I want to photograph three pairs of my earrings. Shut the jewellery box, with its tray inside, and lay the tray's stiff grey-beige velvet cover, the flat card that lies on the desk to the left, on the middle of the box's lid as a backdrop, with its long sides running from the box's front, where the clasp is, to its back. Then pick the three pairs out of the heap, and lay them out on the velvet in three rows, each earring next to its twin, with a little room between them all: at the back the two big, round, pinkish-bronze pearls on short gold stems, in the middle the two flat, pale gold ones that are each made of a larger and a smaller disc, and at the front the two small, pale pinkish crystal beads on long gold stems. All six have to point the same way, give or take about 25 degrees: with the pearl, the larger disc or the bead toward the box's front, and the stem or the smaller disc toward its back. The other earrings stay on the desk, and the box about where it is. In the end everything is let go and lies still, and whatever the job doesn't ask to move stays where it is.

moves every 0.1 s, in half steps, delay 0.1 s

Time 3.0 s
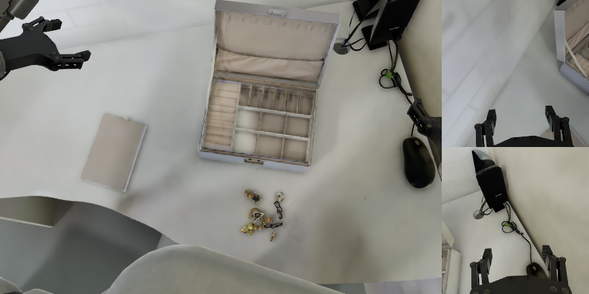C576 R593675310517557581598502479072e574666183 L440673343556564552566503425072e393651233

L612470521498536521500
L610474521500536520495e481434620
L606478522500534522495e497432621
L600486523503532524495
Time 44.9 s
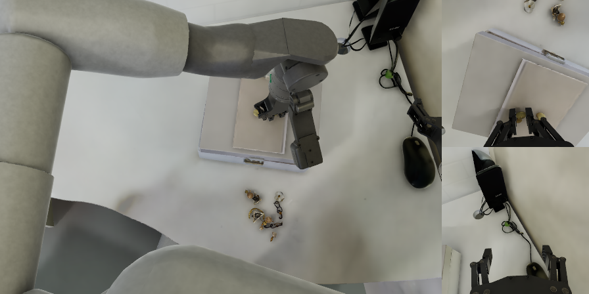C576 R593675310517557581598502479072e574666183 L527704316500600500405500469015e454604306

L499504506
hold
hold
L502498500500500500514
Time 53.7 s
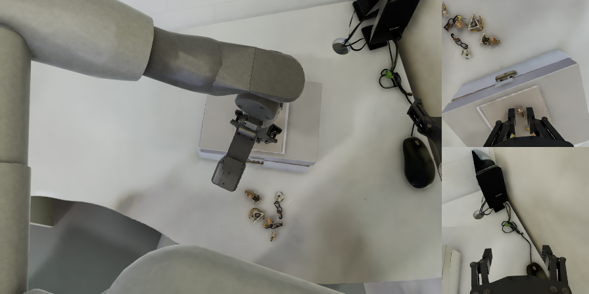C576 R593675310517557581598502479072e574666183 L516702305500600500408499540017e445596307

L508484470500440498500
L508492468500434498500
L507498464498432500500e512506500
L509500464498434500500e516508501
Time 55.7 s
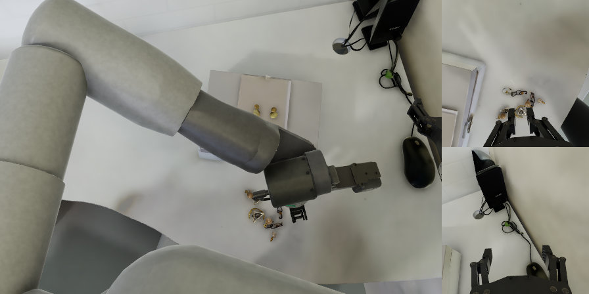C576 R593675310517557581598502479072e574666183 L534707274515599502531498405017e457615304

L448588404485380527500e505638442
L483572414490410510500e508594449
L499538453494458501500
L499512484496492501500
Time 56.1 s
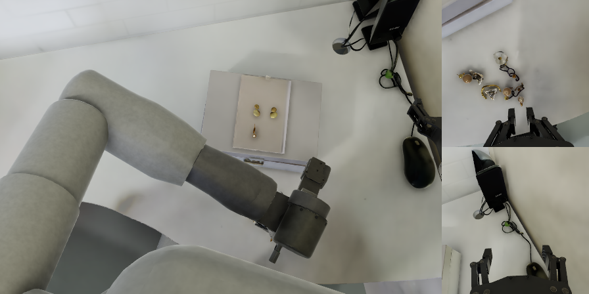C576 R593675310517557581598502479072e574666183 L527721261500600501588500452017e458638296

hold
hold
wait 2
L499520496
L499540496
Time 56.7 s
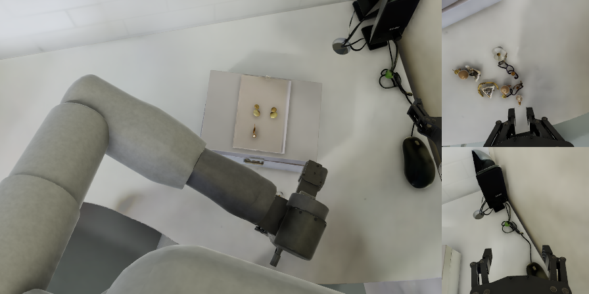C576 R593675310517557581598502479072e574666183 L527723260500600500589500454017e458640295

L495536497
L497522496
L500514498
L500512498e498514490
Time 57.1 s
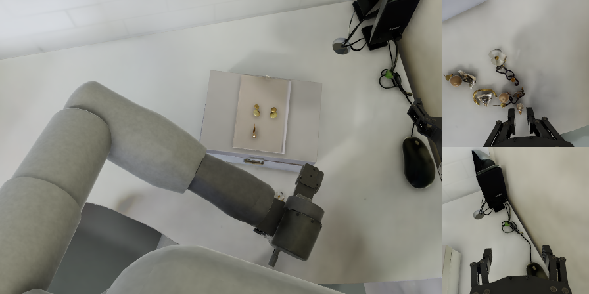C576 R593675310517557581598502479072e574666183 L527729259500600500589500454017e458642293

L500506502e498514490
L503504504
L502506508502500502494
L501508504502500500494
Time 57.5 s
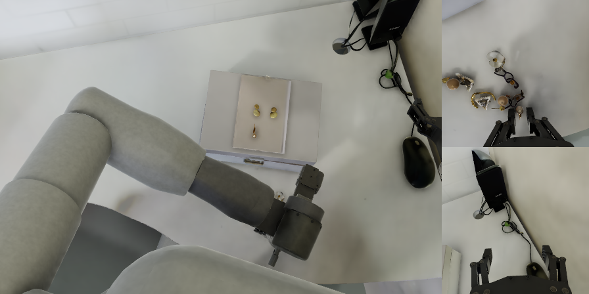C576 R593675310517557581598502479072e574666183 L527730260500600500589500454017e457643292

L500506500500500500491
L498504500500500500493
L496486501500500502495
L496468501500500502495
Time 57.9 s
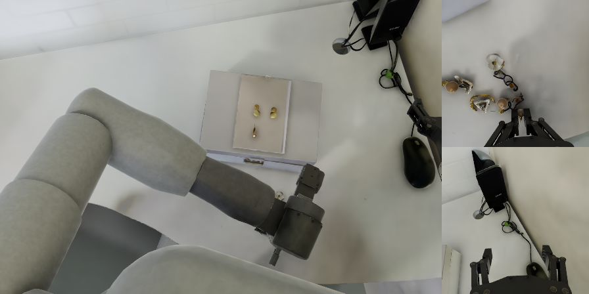C576 R593675310517557581598502479072e574666183 L527730260500600500589500454009e458643292

L502456502502500500495
L503454504502500498504
L503472504
L501490506
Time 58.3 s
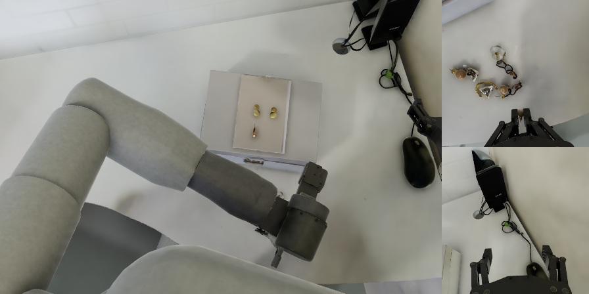C576 R593675310517557581598502479072e574666183 L527723259500600500589500454009e458640294

hold
hold
L497484515500518502500
L497470527500538502500
L499454547502554500500
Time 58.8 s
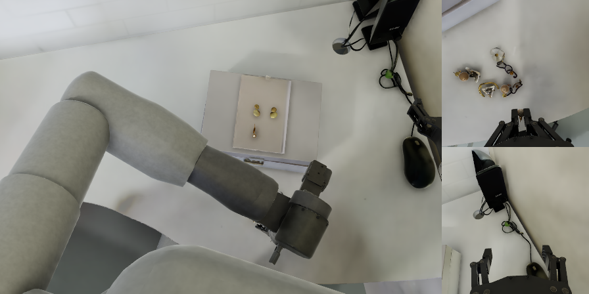C576 R593675310517557581598502479072e574666183 L527720261499600500584500445009e458637296

L501444555502566498500
L502438561502570498500
L501438559500570500500
L501444557500568500500
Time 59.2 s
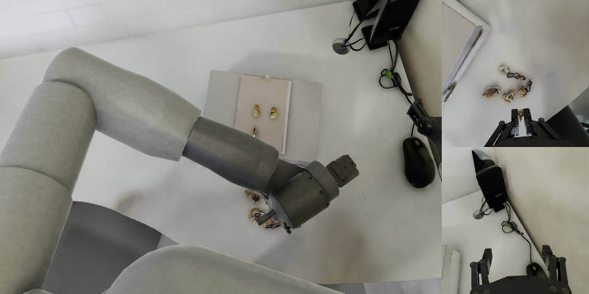C576 R593675310517557581598502479072e574666183 L526709271500600500547500412009e455629301

L503446555500568502500
L498456564506570501500e509410523
L500468553502570500500e522364518
L492480555503572504500
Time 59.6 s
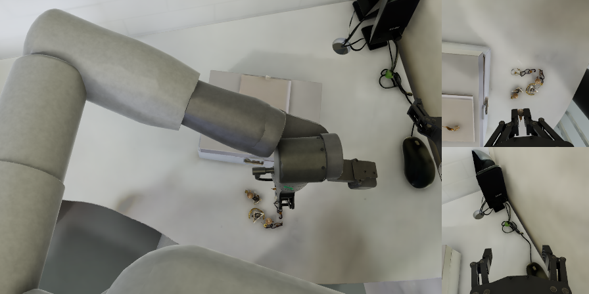C576 R593675310517557581598502479072e574666183 L527700280502600499500499400009e456614305

L489484557505586503500e534352497
L480490563504600507500e540346484
L473494569504614509500e542350475
L462496575507626515500e537368472
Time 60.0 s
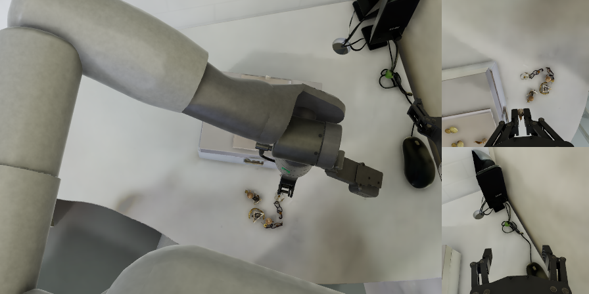C576 R593675310517557581598502479072e574666183 L531699285508600499469501405009e460598305

L448498580510632518500e528396474
L443500581512628520500e515428481
L448502576512616518500e502462489
L465504562507594513500
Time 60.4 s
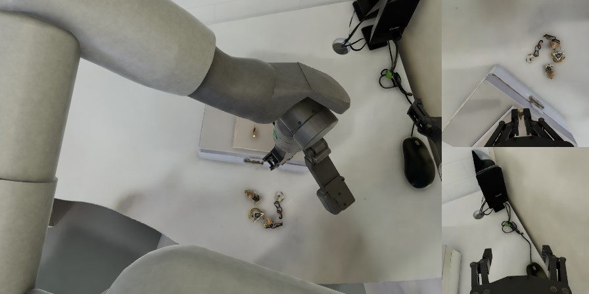C576 R593675310517557581598502479072e574666183 L528699296504600499413503451009e463584303

L487506547503572504500
L497518537502558502500e486528511
L498532529500546502500e483550516
L501532506496522499500
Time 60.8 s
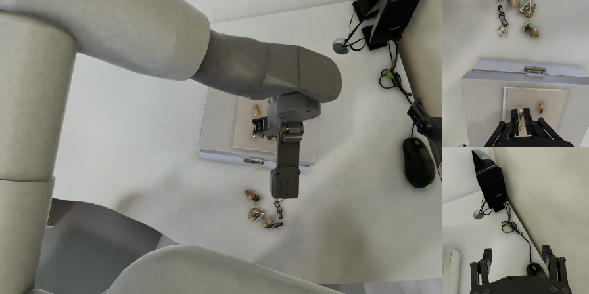C576 R593675310517557581598502479072e574666183 L525702305500600501400500503009e462584303

L500520500
L500512500
L498510502e487528507
L500506502e487524507
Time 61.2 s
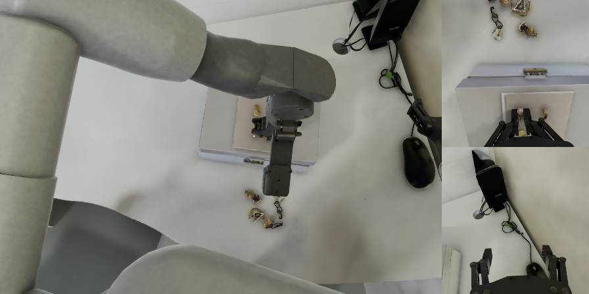C576 R593675310517557581598502479072e574666183 L525705306500600500400500509009e461589304

L502502498
L502498500500500500514
L500496500500500500512
L500496500500500500508
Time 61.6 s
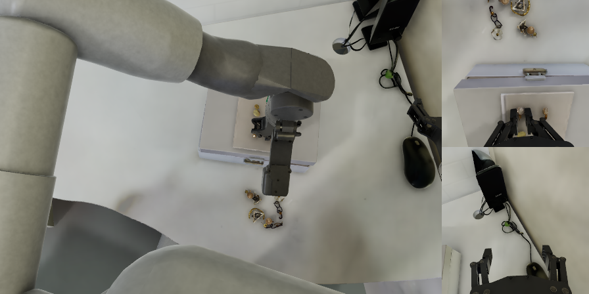C576 R593675310517557581598502479072e574666183 L525706306500600500400500509015e460591305

hold
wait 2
L500484500
L500472500
L495466485502480500500
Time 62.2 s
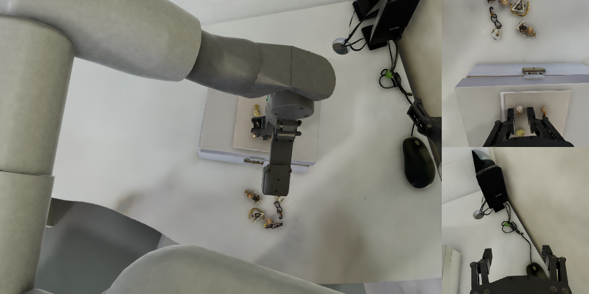C576 R593675310517557581598502479072e574666183 L525704306500600500400500508019e459590305

L487466466502462500500
L482478451500452500500e469508506
L477488443500444500500e467524509
L477504433496440499500
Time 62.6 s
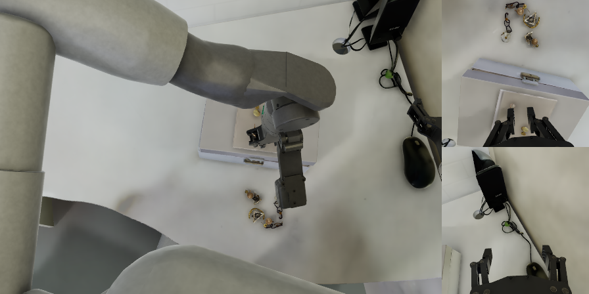C576 R593675310517557581598502479072e574666183 L522698299500600502403500477019e455589305

L479512437498440498500
L479536445498440498500
L482554449498442498500
L483572456498448500500
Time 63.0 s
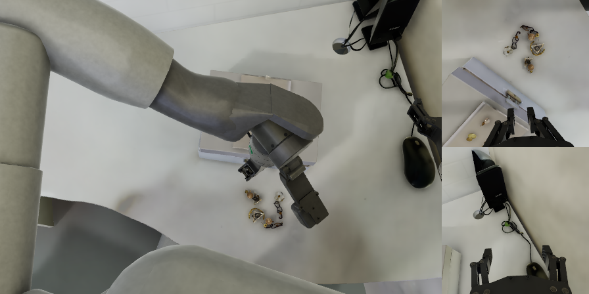C576 R593675310517557581598502479072e574666183 L518702289501600502423502436019e450600306

L488580462496454501500
L488584468496456501500
L488586470496456501500
L491552487500478502500
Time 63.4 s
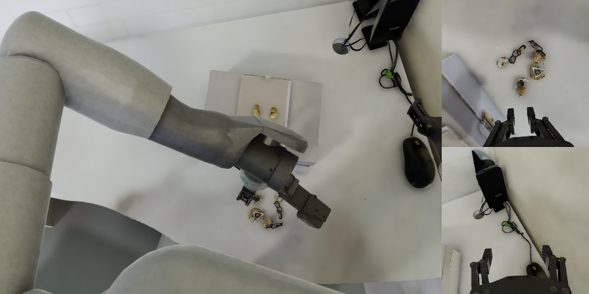C576 R593675310517557581598502479072e574666183 L515718282501600500450501413019e448619305

L495518497
hold
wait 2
L504520499
L506536499
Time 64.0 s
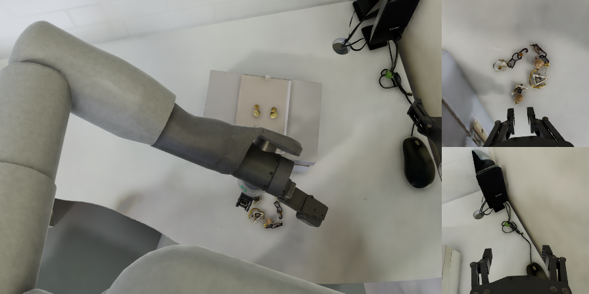C576 R593675310517557581598502479072e574666183 L515723281500600501455500410019e449622304

L502534498
L500524498e521486502
L500516498e522476506
L500508508
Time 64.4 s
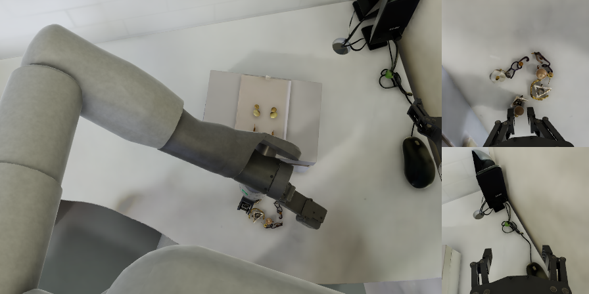C576 R593675310517557581598502479072e574666183 L515728280500600500456500410019e452623303

L499506504502500500494
L500504500500500500494
L500502498498500500490e513480504
L498502500500500500492e513480504
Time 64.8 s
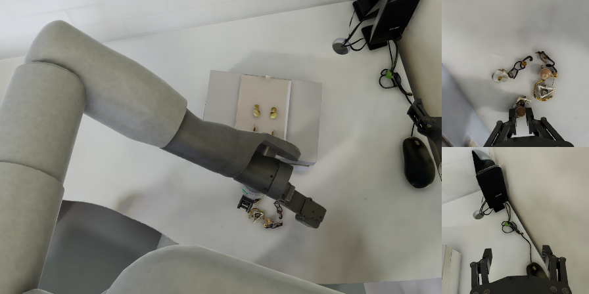C576 R593675310517557581598502479072e574666183 L516729281500600500456500410014e453621304

L497484505502502500493
L500466500500500500495
L502456502500500500495
L502454502500500500504e510446508
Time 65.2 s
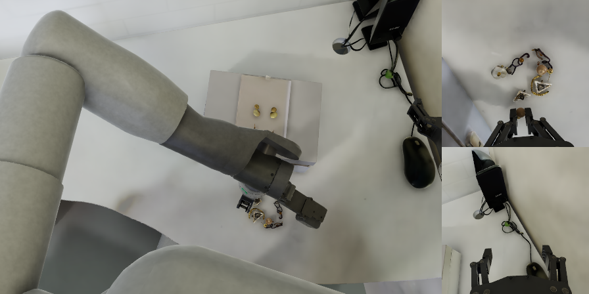C576 R593675310517557581598502479072e574666183 L515725281500600500455500411013e454617305

L500472500e511456506
L502490508
hold
hold
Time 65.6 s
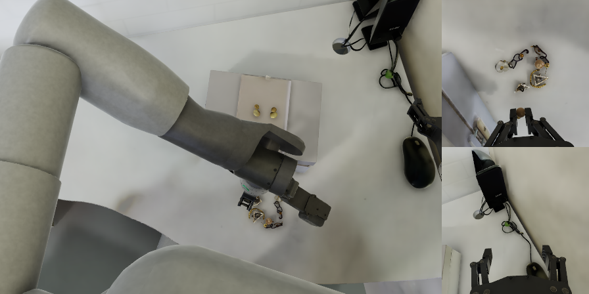C576 R593675310517557581598502479072e574666183 L515721281500600500455500411013e455611306

hold
L501476506500510500500
L500452512500522500500
L503424528502534498500
L503408534502542500500e512368489
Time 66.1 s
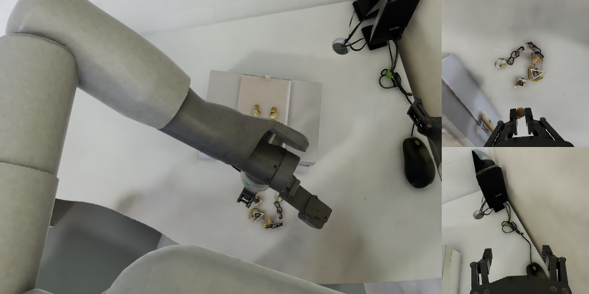C576 R593675310517557581598502479072e574666183 L516714282500600499445499416013e456602306

L504416560504546499500e509374482
L505430578506548499500
L503460599504544501500
L507484607504540501500
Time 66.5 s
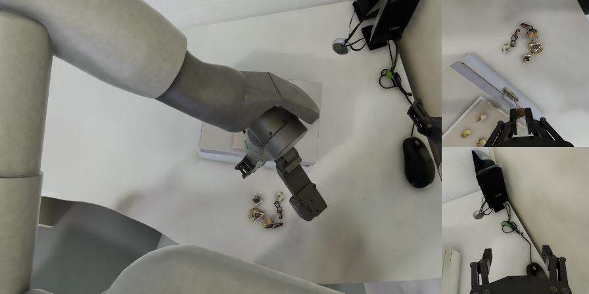C576 R593675310517557581598502479072e574666183 L517699293501600499420500441013e457582303

L506500611504534501500e484520509
L507504607502534502500e479542516
L509510598498532498500
L510508600498532498500
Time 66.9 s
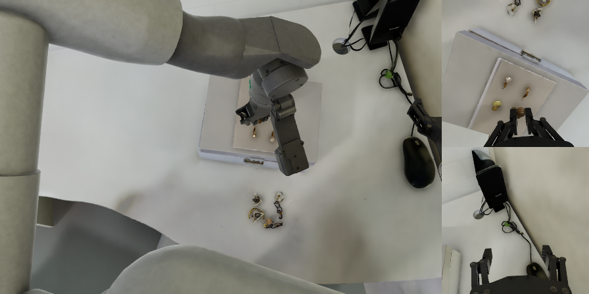C576 R593675310517557581598502479072e574666183 L518699315500600501406500467013e456583304

L504520581500524500500e500550510
L503534556500516500500e498560511
L503532518496506499500
L501520506
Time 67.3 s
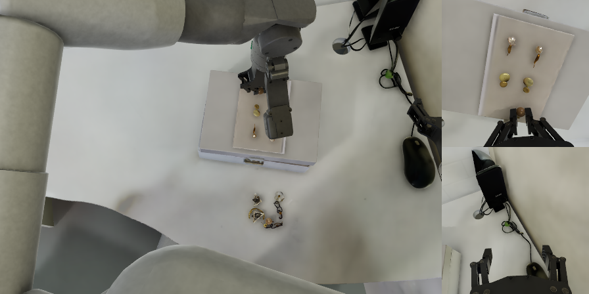C576 R593675310517557581598502479072e574666183 L519703329500600501401500483013e456591305

L504510497
L502508500e493518504
L500504500e491516504
hold
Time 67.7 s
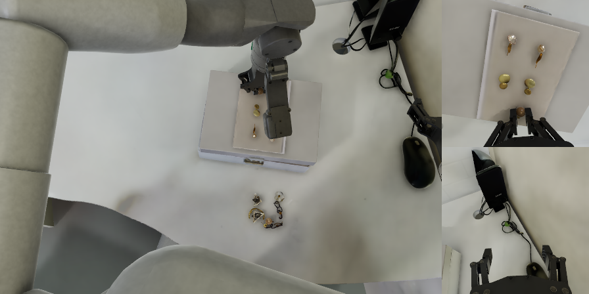C576 R593675310517557581598502479072e574666183 L520705329500600501401500484013e456594306

L500498500500498500514
L500498500500498500510
L502498498500500500506
hold
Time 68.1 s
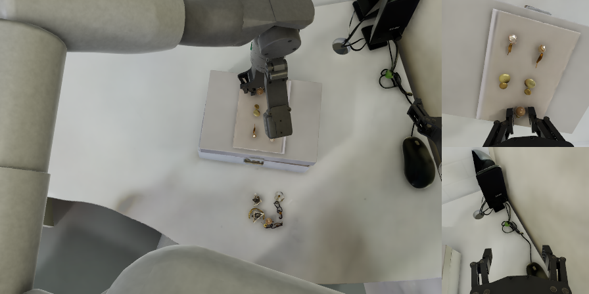C576 R593675310517557581598502479072e574666183 L520705329500600501401500483022e455595306

hold
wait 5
L500484500
L500470500
L503468465500488498500
